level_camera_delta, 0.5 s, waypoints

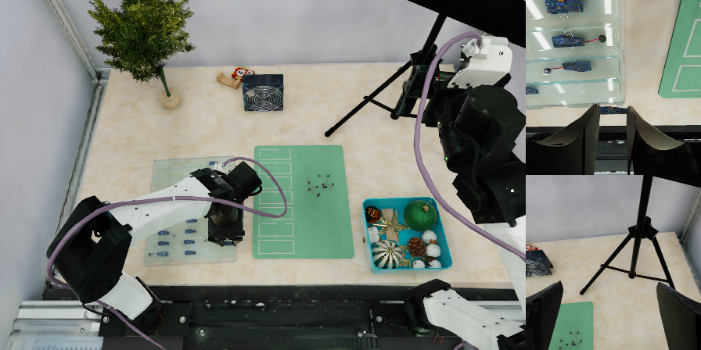R 282 535 469, 7 11 99, 100 4 -8, 86. L -103 905 330, 1 99 14, 100 -1 0, 27. Camera 959, -2 87 49, 100 2 0

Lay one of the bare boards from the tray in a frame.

R500500500500500500500 L570496506498495501493
